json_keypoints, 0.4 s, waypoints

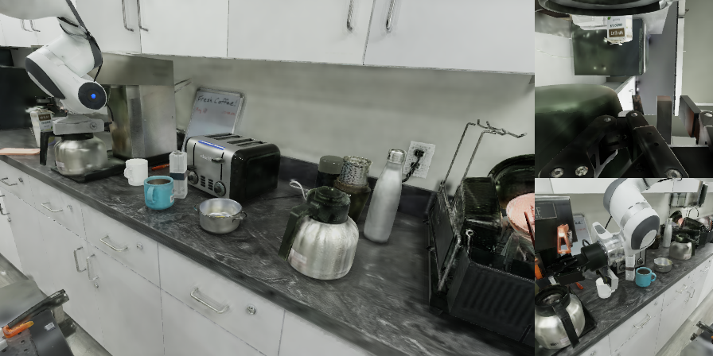R 385 670 264, 0 99 -17, -100 0 0, 39. Camera 121 -472 396, 74 57 -34, 63 -77 9
{"arm": {"points": [385.3, 551.7, 284.7, 415.1, 669.9, 264.2, 355.7, 669.9, 264.3]}}

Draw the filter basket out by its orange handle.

{"arm": {"points": [384.3, 550.0, 284.3, 394.4, 668.2, 263.8, 374.4, 668.2, 263.9]}}
